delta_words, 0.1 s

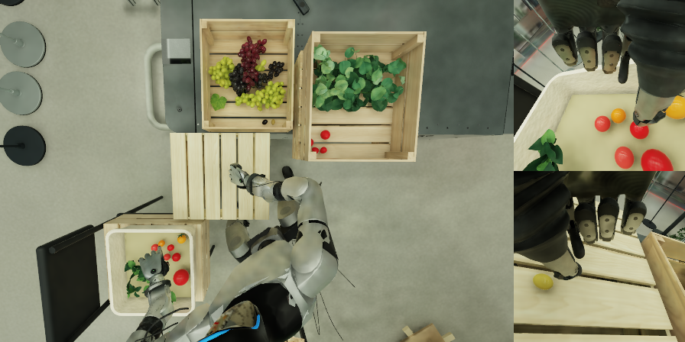R -66 816 -91, 9 100 -3, -99 9 15, 15, tips -22 77 139, -23 109 142, -20 81 88, -31 82 80, -48 89 77. L -359 717 -401, -7 97 -21, -50 15 85, 46, tips 4 63 143, 3 125 144, 11 84 89, 24 88 82, 39 94 78. Camera 987, 0 99 -10, 100 0 0

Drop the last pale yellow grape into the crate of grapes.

R left 5 up 13 near 16 tipnear 4 cw 4 tipleft 4 open 23t502492503i503510503r500500500 L right 0 open 3t500501500i500499500l500500500
